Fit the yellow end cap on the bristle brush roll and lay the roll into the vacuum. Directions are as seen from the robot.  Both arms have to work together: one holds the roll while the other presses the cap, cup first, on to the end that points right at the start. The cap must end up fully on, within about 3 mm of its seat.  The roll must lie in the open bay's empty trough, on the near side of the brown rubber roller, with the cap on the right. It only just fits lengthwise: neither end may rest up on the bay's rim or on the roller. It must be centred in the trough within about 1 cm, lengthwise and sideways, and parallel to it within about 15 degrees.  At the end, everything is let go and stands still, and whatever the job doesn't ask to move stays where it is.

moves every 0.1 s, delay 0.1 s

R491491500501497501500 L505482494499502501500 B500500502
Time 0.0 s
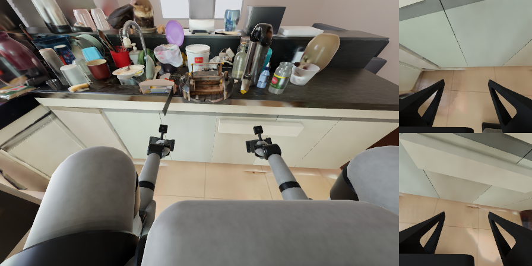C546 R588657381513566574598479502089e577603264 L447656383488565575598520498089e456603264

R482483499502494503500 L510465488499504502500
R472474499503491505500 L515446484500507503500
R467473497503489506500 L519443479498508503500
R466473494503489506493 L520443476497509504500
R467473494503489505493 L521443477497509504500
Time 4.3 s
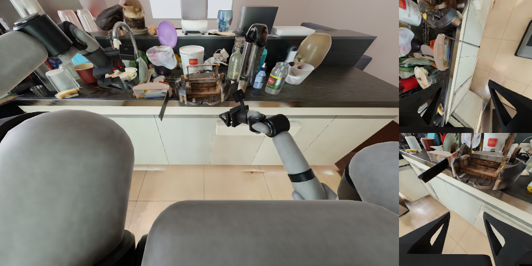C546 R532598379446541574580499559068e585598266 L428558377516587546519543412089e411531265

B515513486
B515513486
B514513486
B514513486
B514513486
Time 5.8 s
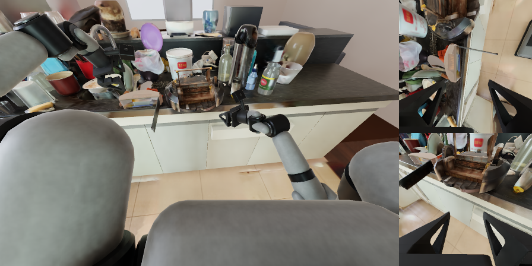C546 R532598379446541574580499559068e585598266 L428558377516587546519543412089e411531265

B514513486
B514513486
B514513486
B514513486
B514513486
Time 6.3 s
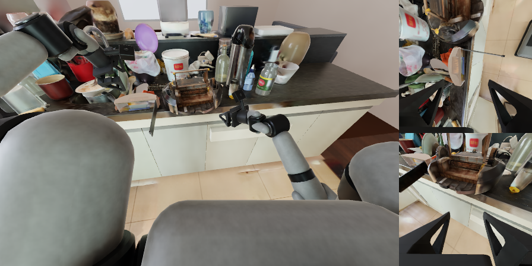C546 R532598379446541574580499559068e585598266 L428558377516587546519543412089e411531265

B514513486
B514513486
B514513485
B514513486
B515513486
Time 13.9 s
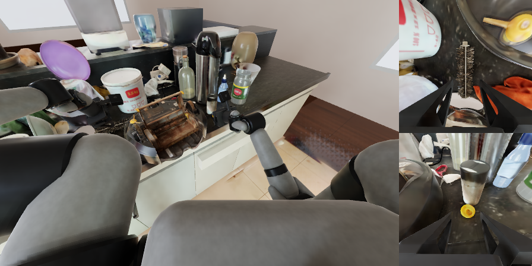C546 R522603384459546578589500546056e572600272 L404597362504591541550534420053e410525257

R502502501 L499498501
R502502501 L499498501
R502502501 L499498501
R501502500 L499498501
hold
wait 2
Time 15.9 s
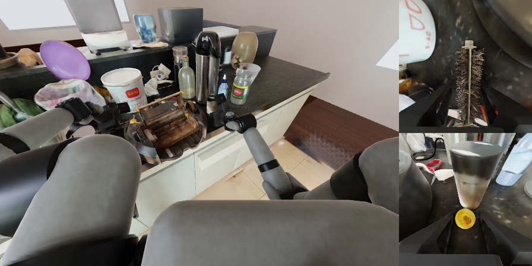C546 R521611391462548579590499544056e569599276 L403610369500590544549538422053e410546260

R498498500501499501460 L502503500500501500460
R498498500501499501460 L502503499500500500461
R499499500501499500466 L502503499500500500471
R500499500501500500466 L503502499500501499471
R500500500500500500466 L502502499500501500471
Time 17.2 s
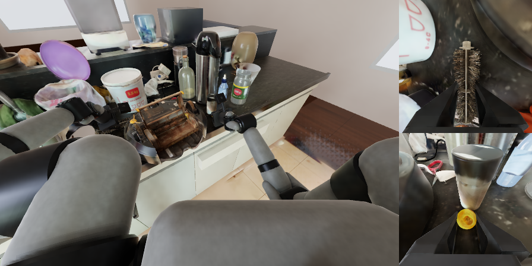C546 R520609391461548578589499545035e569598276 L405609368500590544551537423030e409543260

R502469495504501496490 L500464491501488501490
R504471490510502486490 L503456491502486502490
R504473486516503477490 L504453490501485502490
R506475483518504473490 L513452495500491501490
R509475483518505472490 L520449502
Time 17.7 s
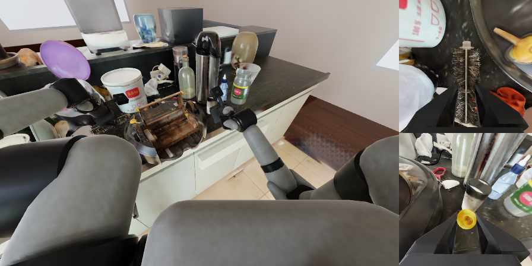C546 R520595385474541588586468540035e574596277 L408594361490591541567536436030e409532259

R508472484519505472490e514493499 L531448508500502499490
R508470484519505473490e512493500 L537450511499504498490
R506471483518504474490 L543452514500506496490
R505472483518504473490 L544453512500506496490
R507469485520505473490 L543453510501505498490
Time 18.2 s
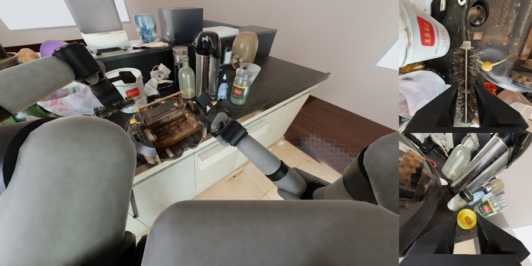C546 R521582375495518598560422518035e582590278 L424574363495593536564531430030e411530264

R505470486520504473490e512483509 L543456508501505498490
R504474489519505472490e508483509 L546464502498508496490
R501481491517505473490 L548469498496510495490
R493479494512503480490 L549476493496511495490
R489472497510503487490 L552482489495512495490
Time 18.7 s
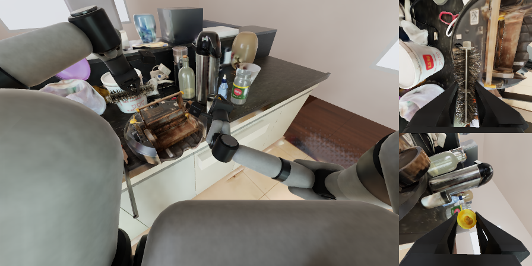C546 R520570369502489599521403489035e585581284 L448560362506595530555522419030e416524271

R481473501508502492490e484489517 L555489484494513495490e510485509
R474479504506501493490e477494516 L557491483494513495490e511485510
R475488503504501495490 L551491489496511495490
R476490500503500496490 L547494494497510496490
R481491498 L539501499498505497490
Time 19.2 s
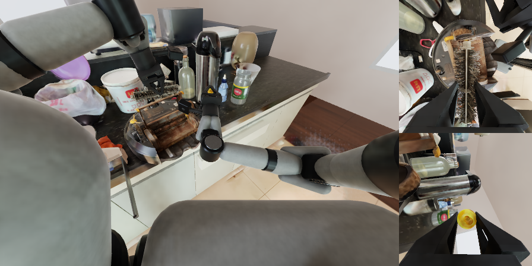C546 R509561369502479598509403479035e578576292 L472558356517597518538511408030e421520277

R484495496 L531504505e516497518
R489498497e488507500 L521502510e514494514
R492500497e490508498 L516498509
R496502499 L509496506
R498502500 L503497503
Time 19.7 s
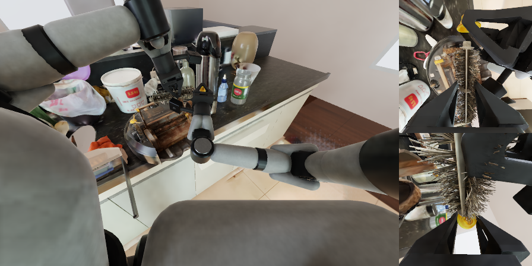C546 R504560368502478598509403478035e573576294 L483561357519597516536509407030e426519283

L499497502
L499497503
L499497503
L499497502
L499497502
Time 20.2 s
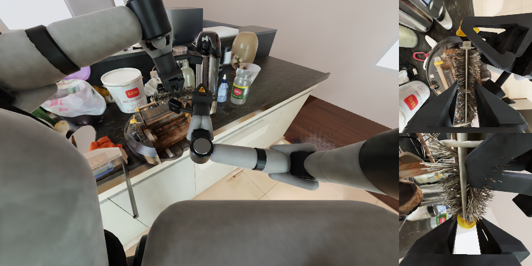C546 R504560368501478598509403478035e573576294 L483561357519597517537509408030e427520284

L500498502
L500498501
hold
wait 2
R496500500
R492500500
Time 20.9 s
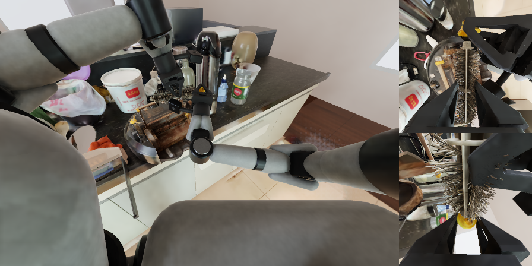C546 R503560368502478598509403478035e572576294 L483561358519597517537509408030e427519284

R490499499
R491499498
R489499497
R488499496
R487500496e490505499
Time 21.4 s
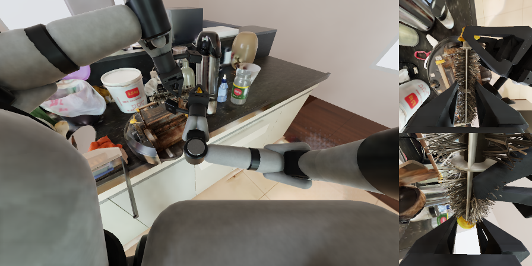C546 R501560367504478597509403478035e568576295 L482561358518597517538509408030e427519284

R485500494e490507497
R484501493
R486501494
R488501495
R488501495500497499490
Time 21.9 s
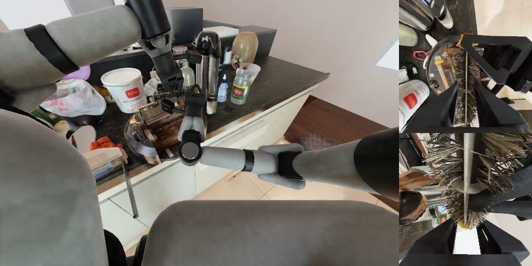C546 R499560367506478597508403478035e565577295 L482561357519597516538508408030e427519283

R489500495500496500490
R489500495499496500490
R489501496499496500490
R489500496500496500490
R489500496500496500490
R489500496500496500490
R489500496500496500490 L501499501
R489500496500496500490 L502499501
R489500496500496500490 L502498501
R489499496500496500490 L502498501
R489499496500496500490 L502498501
R489499496500496500490 L502498501
R489499496500496499490 L502498501
R493499498500496500490 L502498500
R496499499500496500490 L502498500
R499498500500497500490 L502498501
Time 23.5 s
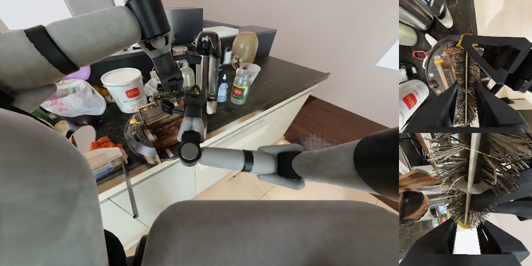C546 R498560367504478598508403478035e565578294 L482562357519597516539508408030e427520283

R503499501 L502498501
R502498501500498500519e505506495 L502498501
R500500501500498500519e503506495
R499501500499499500517
L497502499
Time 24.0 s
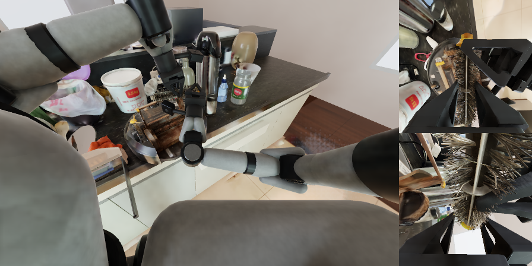C546 R498561367502479598508403479052e567579293 L484560358519597517537509408030e427519284

R501497501 L497503499
L497503499
L498502499
R511499498
R521499496
R535502498495500497500 L498505498500498500490e500496498
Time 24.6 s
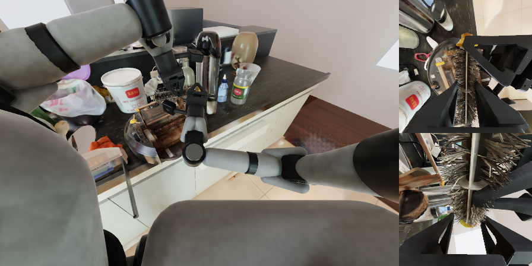C546 R502560365502479598509403479052e572576293 L483560358519597517537509408030e427520284

R544503501491500495500e546483494 L497509496500497500490e498499497
R550501505485500492500e551467496 L493524489499491499490
R551503507480501490500 L490536484500485498490
R542498507484501491500 L491547480498484497490
R533497505489501493500 L492549481497485497490
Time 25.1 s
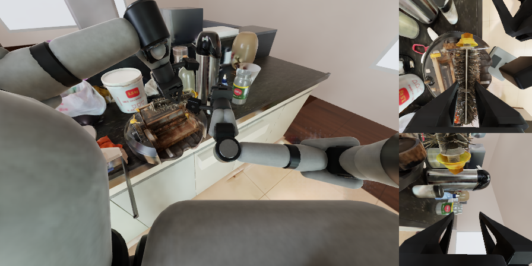C546 R523560367501504600498400504052e591565290 L480572353518596522553509416030e424528283

R518502503493500496500 L494538489499492499490
R508500502e506503494 L495530496500497500490
R500499501e500510496 L497525498e497501495
R500502500 L500519499e499491496
R500502500 L498506501
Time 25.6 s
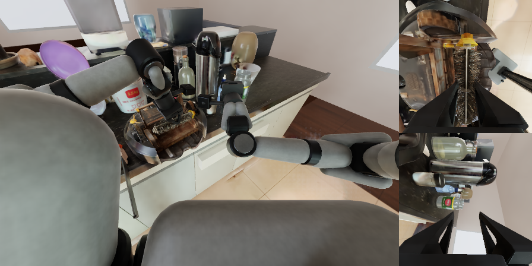C546 R528561368501511599495401511052e597560288 L480588349518596520559506419030e421537282

L497498504
L498499502
hold
hold
hold
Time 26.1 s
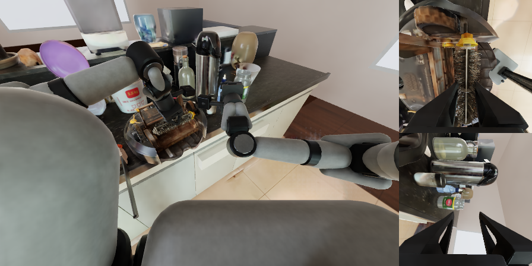C546 R528561368501510599495401510052e597561288 L479587350517596522559508420030e421535281

hold
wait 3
L500502500499499500490
L499504501
L499506501500498500490
L500508500e501492500
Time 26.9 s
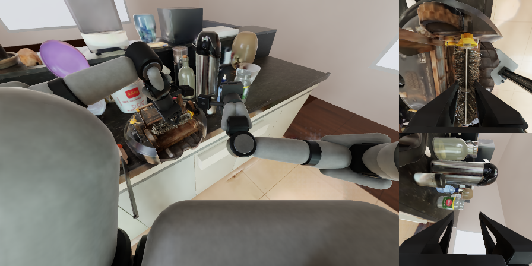C546 R528561368501510599495401510052e597561288 L477588351516596523561509421030e421535281

L502511499e502489499
L501508501
L499506505
L500513501
L501516499e502496500
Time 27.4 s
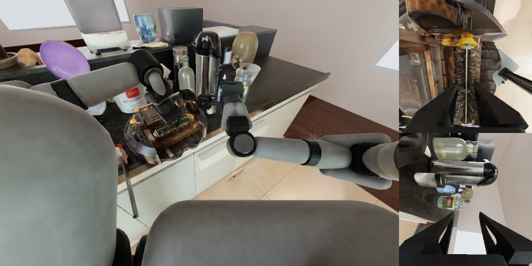C546 R528561368501510599495401510052e597561288 L478593351517596522561508421030e422533281

L500517499e502495500
L500509501
L500503504
L500504501
L501503499
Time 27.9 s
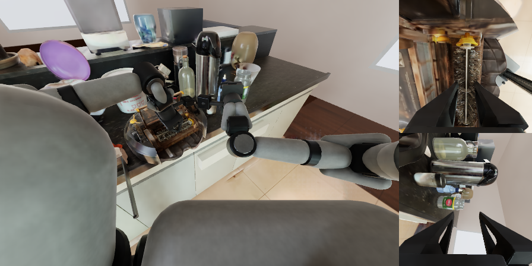C546 R528561368501510599495401510052e597561288 L478598351517596522561507421030e422533281

hold
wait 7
L500500500500500500514
L500500500500500500513
L501500500500500500512
hold
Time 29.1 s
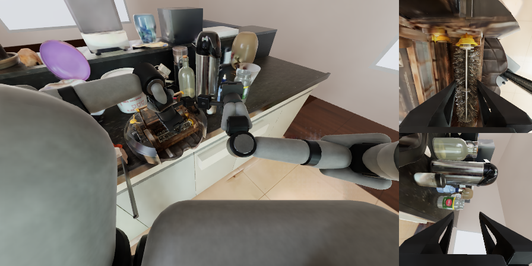C546 R528561368501510599495401510052e597561288 L478599351516596522561508421041e422533280

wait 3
L498489498
L496479496
L494466493
L493457493
L493453490e498463484
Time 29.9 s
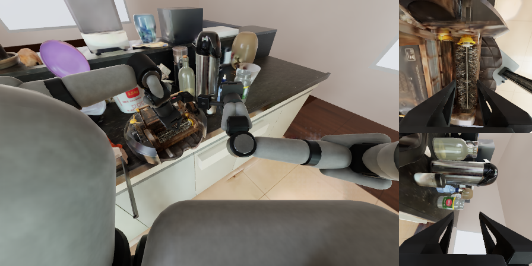C546 R528561368501510599495401510052e597561288 L476589349516596522561508421042e421527278

L493452489e500461482
L493459491
L495468493
L499484494
L500493497
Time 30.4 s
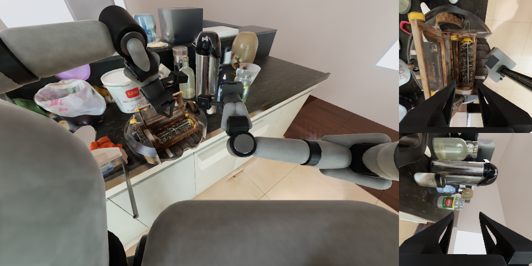C546 R528561368501510599495401510052e597561288 L473572345516596523561509421042e420515272

L501497498
L501497498
L501497498
L501497498
L501498499
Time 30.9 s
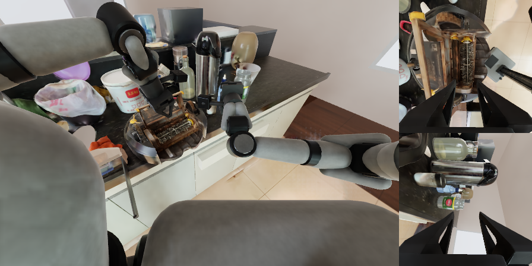C546 R528561368501510599495401510052e597561288 L473572345516596523561509421042e420515271

hold
hold
hold
hold
hold
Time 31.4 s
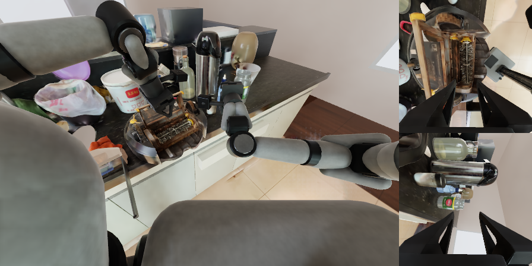C546 R528561368501510599495401510052e597561288 L473572345516596523561508421042e420515271

hold
hold
hold
hold
hold
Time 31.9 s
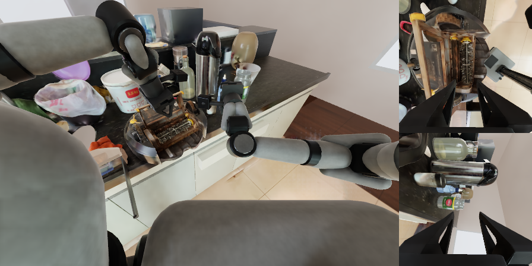C546 R528561368501510599495401510052e597561288 L473572345516596523561508421042e420515271

hold
hold
hold
hold
hold
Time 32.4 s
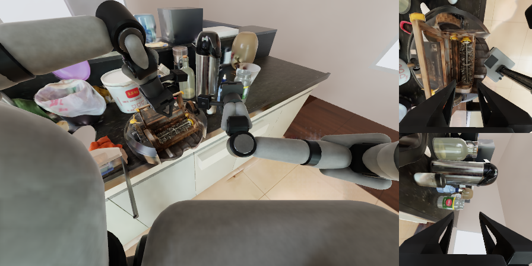C546 R528561368501510599495401510052e597561288 L473572345516596523561508421042e420515271

done
